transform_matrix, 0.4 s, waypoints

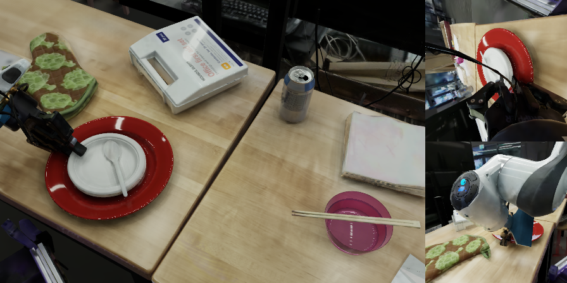R 249 327 37, 41 -62 -67, -37 56 -74, 27. Camera 142 -252 719, 39 48 -78, 78 -63 0
matrix: -0.834 -0.370 0.410 0.249 -0.552 0.557 -0.620 0.327 0.001 -0.743 -0.669 0.037; gripper: 0.027

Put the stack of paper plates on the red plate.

matrix: -0.829 -0.384 0.407 0.250 -0.559 0.565 -0.607 0.325 0.003 -0.731 -0.683 0.035
